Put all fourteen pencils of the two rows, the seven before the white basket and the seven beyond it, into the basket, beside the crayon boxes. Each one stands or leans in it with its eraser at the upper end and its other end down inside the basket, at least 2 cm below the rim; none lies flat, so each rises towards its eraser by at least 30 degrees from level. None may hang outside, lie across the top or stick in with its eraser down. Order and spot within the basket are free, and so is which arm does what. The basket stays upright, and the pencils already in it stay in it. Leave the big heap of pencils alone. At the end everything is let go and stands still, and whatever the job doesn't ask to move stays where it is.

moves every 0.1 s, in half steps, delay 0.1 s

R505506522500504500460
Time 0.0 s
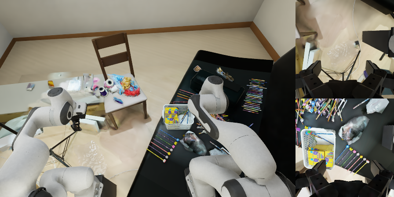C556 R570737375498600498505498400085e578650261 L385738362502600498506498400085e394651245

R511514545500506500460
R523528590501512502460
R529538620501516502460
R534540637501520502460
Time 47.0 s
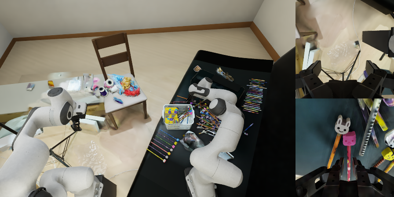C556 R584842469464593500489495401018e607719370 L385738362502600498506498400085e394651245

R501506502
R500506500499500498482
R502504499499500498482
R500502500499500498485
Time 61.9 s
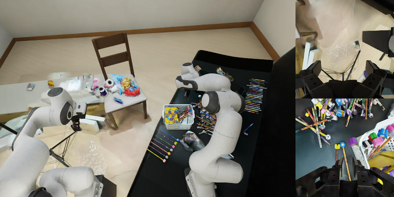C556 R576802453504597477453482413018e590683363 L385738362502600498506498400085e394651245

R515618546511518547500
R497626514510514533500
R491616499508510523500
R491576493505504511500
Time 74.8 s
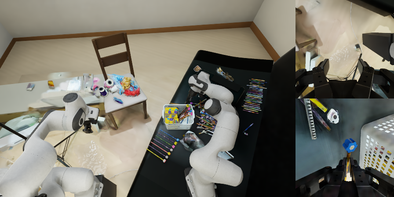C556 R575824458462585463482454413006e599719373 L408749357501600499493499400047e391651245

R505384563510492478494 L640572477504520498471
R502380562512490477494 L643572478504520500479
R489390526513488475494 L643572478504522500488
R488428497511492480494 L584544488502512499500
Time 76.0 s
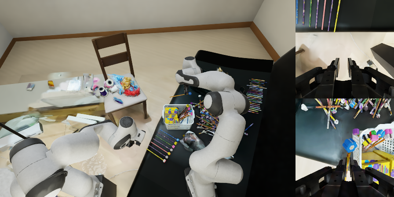C556 R566782447511598486489488401006e584667351 L472781345502600505457505410018e405645284

R451456375520488470494 L650578480502520499500
R473472422513492479494 L631566490505520502500
R485484450510494487494 L625562486505518502500
R497494482505498496494 L590544486505512502500
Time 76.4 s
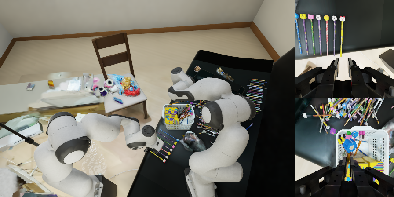C556 R558775427527596497495498400006e575653334 L500796340503600506444507417018e417653310

R502496495 L560528494503508501500
L520510507
L506504504
L499502498
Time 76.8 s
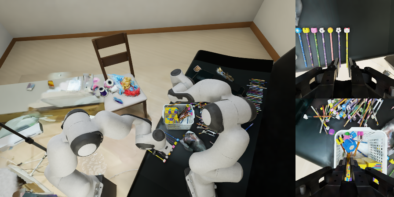C556 R558775427528596499495500400006e575652332 L508800340503600507441507419018e424659316

hold
hold
hold
R504494498497500488494
R509488496495498478494
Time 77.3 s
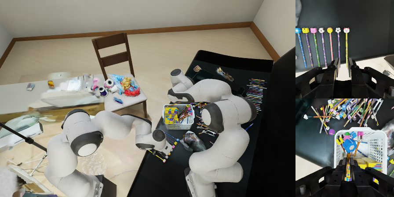C556 R559775426530595498495499400006e574652333 L508800339503600507441507419018e424659316

R514478496492496456494
R521472498489496444494
R524474496489496433494
R521480498488496436494
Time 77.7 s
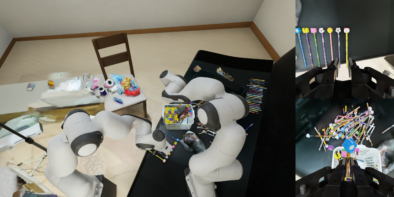C556 R563769425563577493497493400006e569657339 L508800339503600507441507419018e424659316

R516544497492498451494
R502606499494498470494
R498648501497498488494
R496644502
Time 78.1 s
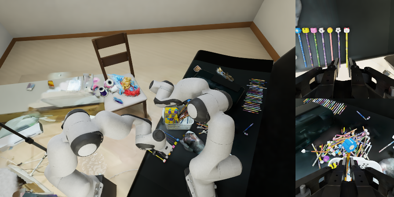C556 R564787423581558491497489401006e562669353 L508800339503600507441507419018e424659316

R489606505
R490582502
R494552501
R497532503
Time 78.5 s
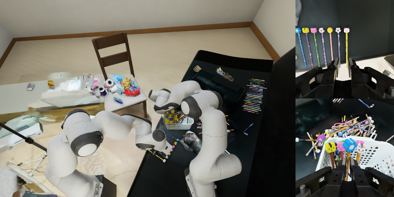C556 R562806424581558492497490401006e559680362 L508800339503600507441507419018e424659316

R501514502500500500514
R499510503501500502512
R500508500500500500511
hold
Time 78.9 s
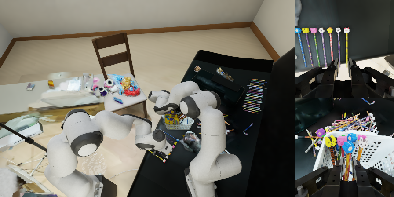C556 R562808424581559492497490401019e559683363 L508800339503600507441507419018e424659316

hold
hold
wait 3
R483488501 L502516499502500506500
R468476503 L506532498505498511500
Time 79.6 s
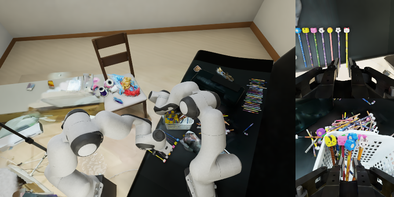C556 R562808424581558492497490401018e558681362 L507800339502600508441507420018e426661317

R475432502500500504500 L515566494509498520500
R493396499499500509500 L523588492511498526500
R542392497501500532540 L524608494513498529500
R571414494500498552540 L526614495512498528500
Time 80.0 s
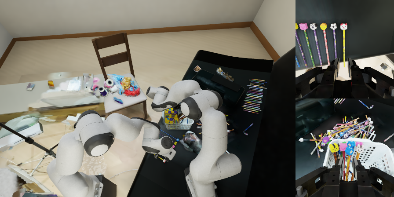C556 R559790425576565492498490401021e562671353 L510817337484598514441502419018e438671319

R596450490503498564540 L520604500511498521500
R592464487503498564540 L516596502509498516500
R576472489503496564540 L510566502504498509500
R576468489502496562539 L508544503502500506500
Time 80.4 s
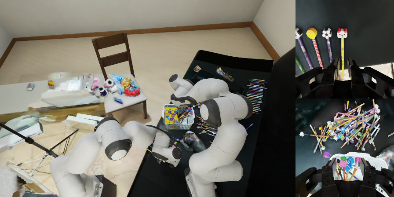C556 R578781424539592495504493400054e577654335 L512836336472594520442500418018e452686320

R581464492502496562531 L505516502
R577464491502496562523
R569466493502496560515
R565466494503496558506
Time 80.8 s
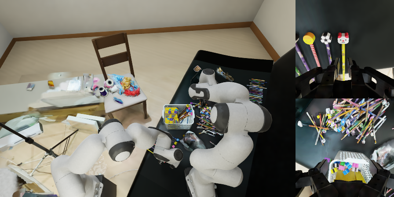C556 R595774423498600497508497400085e584649325 L513838336472594521442500419018e454690320

R546474496503496542500
R529482501501498528500
R504496500500498511500
hold
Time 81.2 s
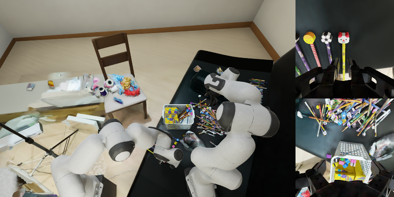C556 R602770423476597498510500401085e589649324 L513838336472594520442500419018e454690320

hold
hold
hold
hold
hold
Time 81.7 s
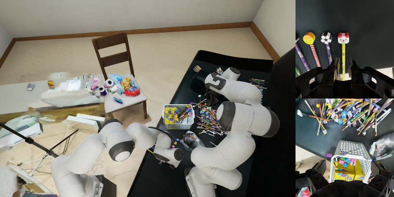C556 R602770423476597498510500401085e589649324 L513838336472594520442500419018e454690320

L500506500
L500512500
L502514499
L503514501
L503512503
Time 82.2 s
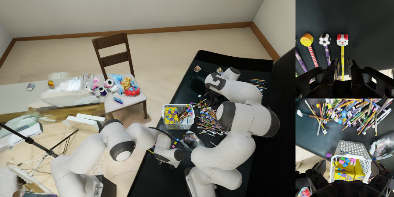C556 R602770423476597498510500401085e589649324 L513841336471594519442499418018e455692320

L503512501
L503514501
L503514501
L503512501
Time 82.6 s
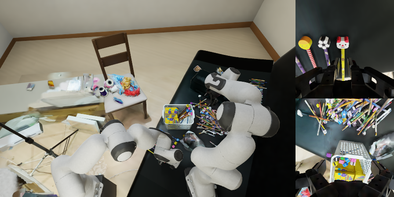C556 R602770423476597498510500401085e589649324 L513843336471594520442499419018e456694320

L503512501
L503512501
L503510503
L503510501
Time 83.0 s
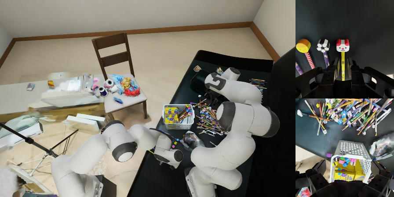C556 R602770423476597498510500401085e589649324 L513845336471594519442499419018e456696320

L503508501
L501510502
L501512502
L503512501
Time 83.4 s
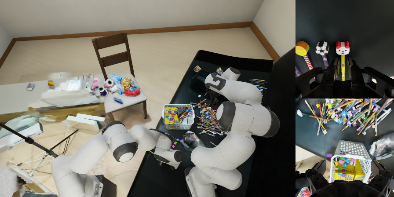C556 R602770423476597498510500401085e589649324 L514847336471594520442499419018e457697320

L500500500
L500500500
hold
hold
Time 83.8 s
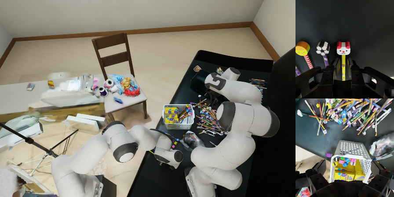C556 R602770423476597498510500401085e589649324 L514847336471594520442499419018e457697320

L500500500500500500482
L500498500500500500482
L500498500500500500486
L500500500500500500493
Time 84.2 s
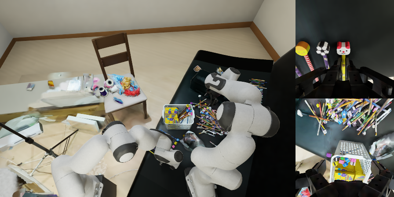C556 R602770423476597498510500401085e589649324 L514847336471594520442500419007e457696320

L500500500500500500493
L500500500500500500493
L498476501
L497452503
L494404511495498493493
L490378517492496486493
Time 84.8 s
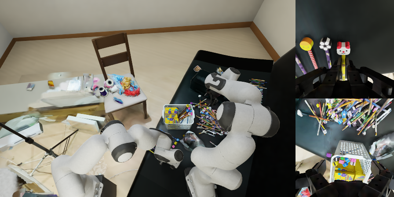C556 R602770423476597498510500401085e589649324 L514838337473594519442500418007e452689320

L490362533484492472493
L494366537480490463493
L508372549476490458493
L515378555476490458493
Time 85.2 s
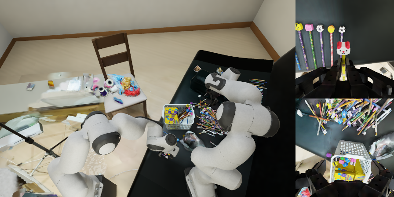C556 R602770423476597498510500401085e589649324 L515810346496600506449503414007e434670323

L535386563475492461493
L542394569477492462493
L560406579478492464493
L568416584479492466493
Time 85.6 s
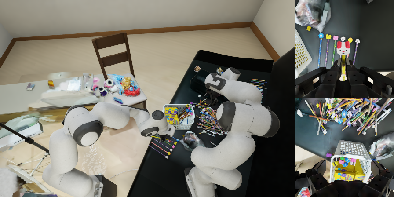C556 R602770423476597498510500401085e589649324 L523787361524597492456504410007e419665329

L578432591480494469493
L583440597482496473493
L584450595485496476493
L585456592486496478493
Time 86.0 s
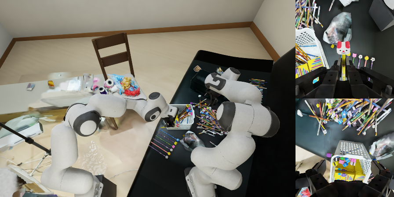C556 R602770423476597498510500401085e589649324 L539774381544588483461501408007e416674339

L563470567491496484493
L545480544493498490493
L520490516
L507494506
